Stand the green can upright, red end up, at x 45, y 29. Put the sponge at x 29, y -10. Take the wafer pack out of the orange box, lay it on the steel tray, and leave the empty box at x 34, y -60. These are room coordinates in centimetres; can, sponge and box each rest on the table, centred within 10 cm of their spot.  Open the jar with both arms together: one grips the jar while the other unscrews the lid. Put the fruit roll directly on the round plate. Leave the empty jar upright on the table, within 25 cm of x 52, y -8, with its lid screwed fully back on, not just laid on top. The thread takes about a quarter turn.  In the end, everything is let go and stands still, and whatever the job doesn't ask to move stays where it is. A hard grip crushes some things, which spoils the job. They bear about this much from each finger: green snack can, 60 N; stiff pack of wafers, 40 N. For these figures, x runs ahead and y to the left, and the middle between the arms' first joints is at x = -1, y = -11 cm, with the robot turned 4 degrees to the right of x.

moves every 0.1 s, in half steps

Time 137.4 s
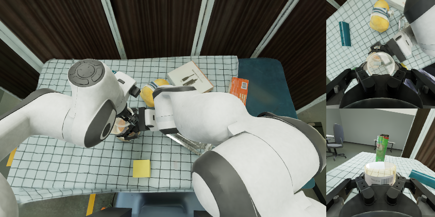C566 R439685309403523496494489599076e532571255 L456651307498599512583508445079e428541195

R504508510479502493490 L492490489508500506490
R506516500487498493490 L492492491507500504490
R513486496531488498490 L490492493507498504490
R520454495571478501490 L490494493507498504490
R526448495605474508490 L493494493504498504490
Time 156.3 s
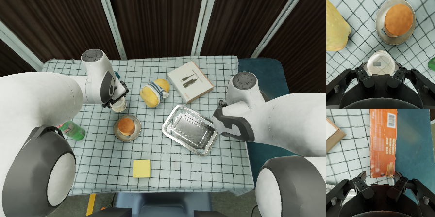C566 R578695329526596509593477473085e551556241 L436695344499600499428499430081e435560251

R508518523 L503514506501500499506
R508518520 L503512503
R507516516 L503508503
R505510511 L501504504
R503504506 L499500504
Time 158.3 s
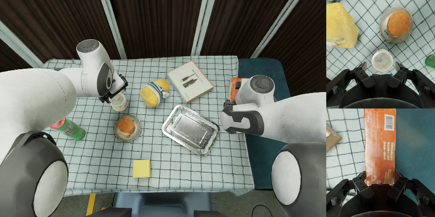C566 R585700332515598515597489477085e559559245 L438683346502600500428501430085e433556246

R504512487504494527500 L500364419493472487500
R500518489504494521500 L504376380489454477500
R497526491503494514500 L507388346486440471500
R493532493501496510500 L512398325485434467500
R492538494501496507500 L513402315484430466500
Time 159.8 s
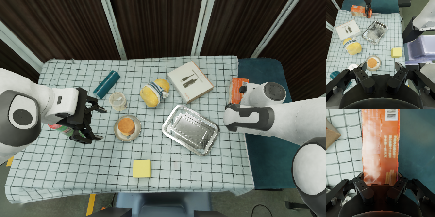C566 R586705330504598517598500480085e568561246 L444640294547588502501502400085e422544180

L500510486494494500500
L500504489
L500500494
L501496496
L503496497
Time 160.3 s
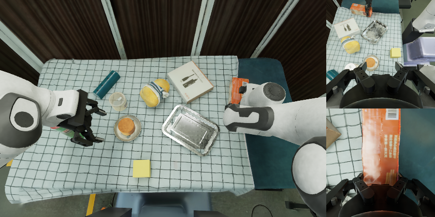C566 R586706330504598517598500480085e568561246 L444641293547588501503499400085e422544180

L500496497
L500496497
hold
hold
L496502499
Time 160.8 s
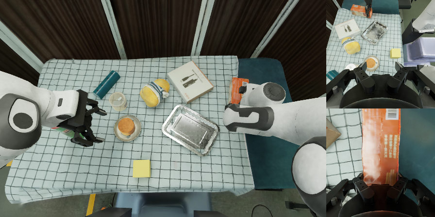C566 R586706330504598517598500480085e568561246 L444640292547588501503500400085e422544179

L496502499
L497502500
L496502501
hold
hold
hold
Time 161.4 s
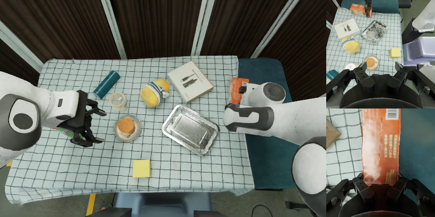C566 R586706330504598517598500480085e568561246 L444641292547588501503500400085e422544179

hold
hold
R500498500499500501460
R500498500499500501460
R500500500499500501460
R500502497499500501460
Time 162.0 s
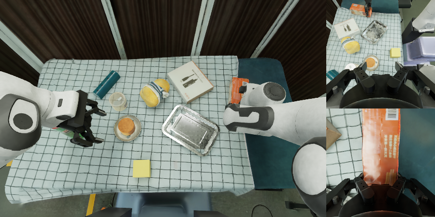C566 R586705331503598517598500480079e568561246 L444641292547588501503500400085e422544179

R500502497499500501460
R500502497499500501460
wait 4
R500458497
R500414497
R493374484496488499490
R489340472494478497490
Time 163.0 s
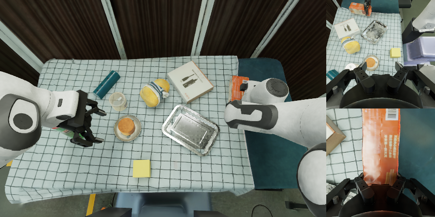C566 R585699331502599516598501482078e567558242 L444641292547588501503500400085e422544179

R473348437489452491490
R457370403483432488490
R444404376479416487490
R442428365475410485490
R443438363475408485490
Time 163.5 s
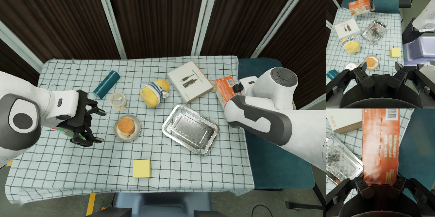C566 R575682317502600505596497529078e559547224 L444640292547588501503500400085e422544179

R449440366476408484490
R450438370476406481490
R450434373478406480490
R435432398472416471490
R424430424470428463490
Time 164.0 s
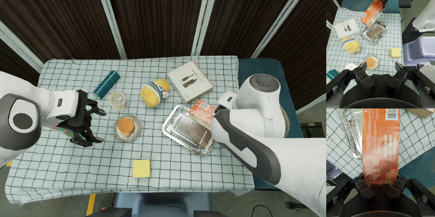C566 R562675297511599490564501577078e551542209 L444640292547588501503500400085e422544179

R413432470467452451490
R406436512467472443490
R414438544471490439490
R420446566471498439490
R434458572473502443490
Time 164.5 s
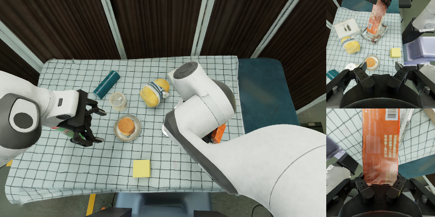C566 R542662295545585475547501588078e545544214 L444641293547588501503500400085e422544179

R446464571473506446490
R453470570477506447490
R456468567480506450490
R454464564483504450490
R452458560484504449490
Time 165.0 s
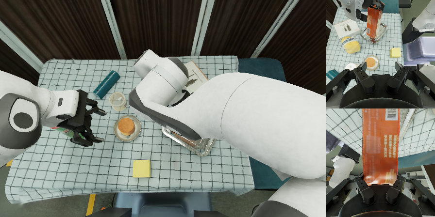C566 R531658302566564461548504588078e543556240 L444641293547588501503500400085e422544179

R469466549492504460490
R487474541501504472490
R506480533506504480490
R521476524507504485490
R524476522509502486490
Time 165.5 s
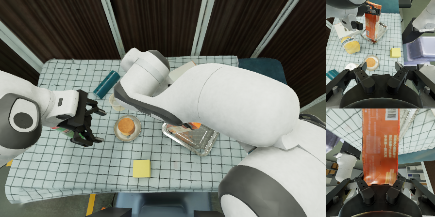C566 R526657306571556457549505587078e538564250 L444641293547588501503500400085e422544179

R522476517509502486490
R515480513507502487490
R505486509506500492490
R499494504
R496500501
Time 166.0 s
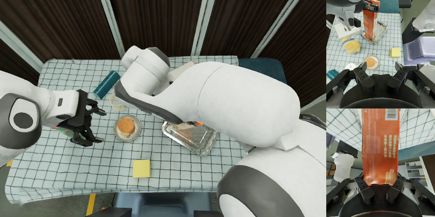C566 R528653308574553459549499587078e538564250 L444641293547588501503500400085e422544179

hold
hold
R503504500
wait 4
R519506490507500513490
R536508479512500524490
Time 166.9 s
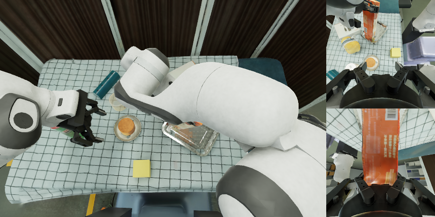C566 R529655309574554460549498587078e539563248 L444641293547588501503500400085e422544179

R556508469518500536490
R569500453522500543490
R579498441523500544490
R586494428525498543490
R595500417523498541490
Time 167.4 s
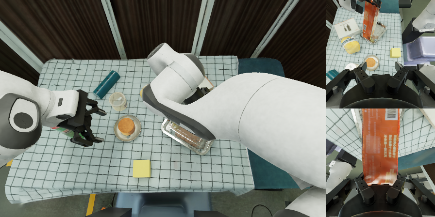C566 R540659306557575466551500586078e546551233 L444641293547588501503500400085e422544179

R604506409525496540490
R608520407525498540490
R609532409526498539490
R605544410525500537490
R601550414523500536490
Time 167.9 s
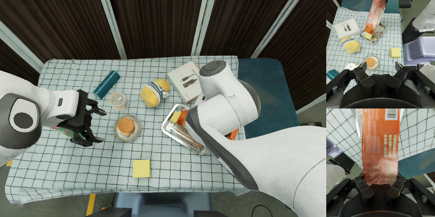C566 R560665294537590478550501587078e548543209 L444641293547588501503500400085e422544179

R592558420522500534490
R589560425522500534490
R583566431522500532490
R579570435522500532490
R578570436522500529490
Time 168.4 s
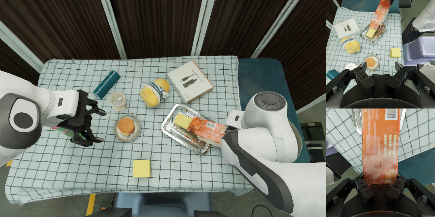C566 R577679283518598488550502587078e551541202 L444641293547588501503500400085e422544179

R579568438521500527490
R587556438518502524490
R594546440515502521490
R599512444511502514490
R600480445508500509490
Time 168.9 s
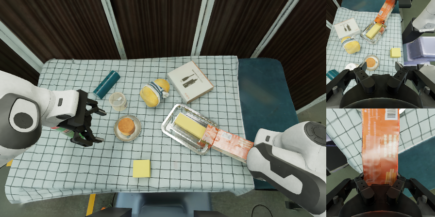C566 R593688272505600496550502587078e557542203 L444641293547588501503500400085e422544179

R566474464507500504490
R531474481506500503490
R504478493
R492480497
R490482496
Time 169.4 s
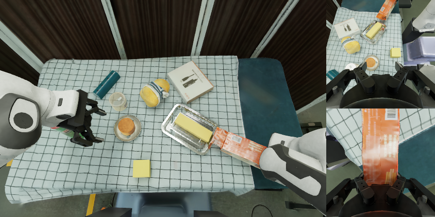C566 R603687268504600497550501587078e558542201 L444641293547588501503500400085e422544179

R490482496
R490484496
R493488496
R494494494
R496500493
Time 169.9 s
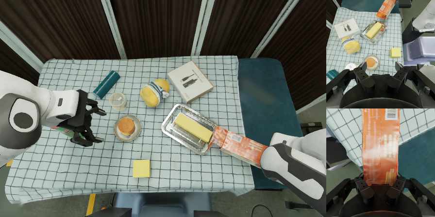C566 R601684268503600498549500587078e556541198 L444641293547588501503500400085e422544179

R499504493
R501504496
R504504499
R506502503
R504502504
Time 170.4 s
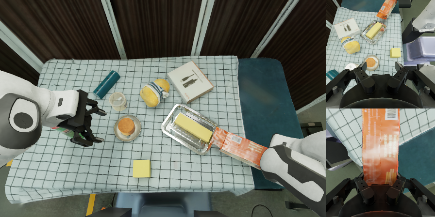C566 R601684267502600498550501587078e556541197 L444641293547588501503500400085e422544179

R504502504
R503502506
R503502506
R504502504
R504502504
R503502503
R503502503
R503502503
R501504501
R501504501
R501504501
R500504500
R508462509486506477490
R515418519470512454490
R521378527457518433490
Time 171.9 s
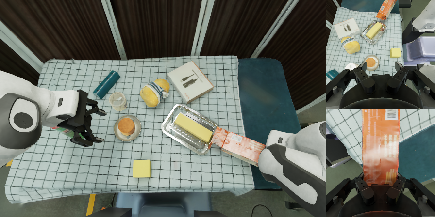C566 R602680269513599489551503586079e554541198 L444641293547588501503500400085e422544179

R525346532455520421490
R526344539453518417490
R528354540453520417490
R523384553452520418490
R516416571448520420490
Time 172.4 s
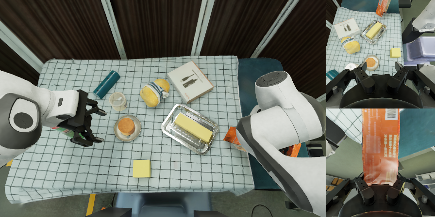C566 R604654275554573458560502580079e550543205 L444641293547588501503500400085e422544179

R505448592445520423490
R499470609443522424490
R492496607455520436490
R488510600464516446490
R483514583480510461490
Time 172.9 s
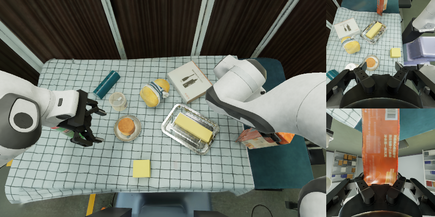C566 R601650290569532435568505573079e561555239 L444641293547588501503500400085e422544179

R479502568492506472490
R472508563505502482490
R469518560510500485490
R471528556510500485490
R471530550507502485490
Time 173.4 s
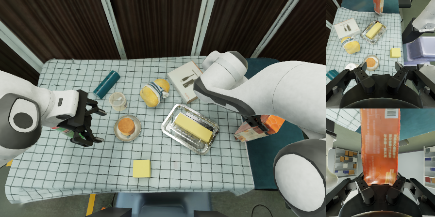C566 R594653299569528434568505573077e561564251 L444640293547588501503500400085e422544179

R474532542505502485490
R477530536505504485490
R483524528503504483490
R487518524503504483490
R493512518506502486490
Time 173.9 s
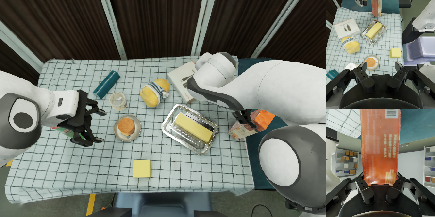C566 R590660304569526433569504573077e560571257 L444640293547588501503500400085e422544179

R498512516507502487490
R524500491523502506490
R549486467538502522490
R579502438556502541490
R601518417570500555490
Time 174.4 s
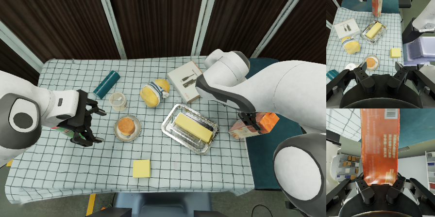C566 R595661300562542434571505570077e563564249 L444640293547588501503500400085e422544179

R608540404578498558490
R601554397578500558490
R588566390573500555490
R578572388565502554490
R561576399560502548490
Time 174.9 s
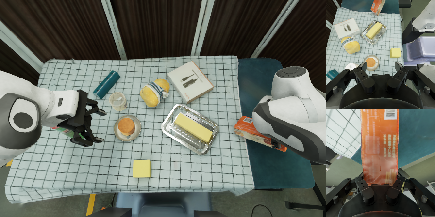C566 R615676286532589466570503572077e565546220 L444640293547588501503500400085e422544179

R548580415556502546490
R534586434552502545490
R525590448547502543490
R522594459545500540490
R515572475529500527490
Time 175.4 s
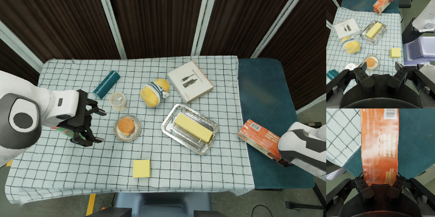C566 R622693275501600499570500571077e572546215 L444640293547588501503500400085e422544179

R517582478529500527490
R507566490521500522490
R503554497517498517490
R503542503510500510490
R503532509507500507490
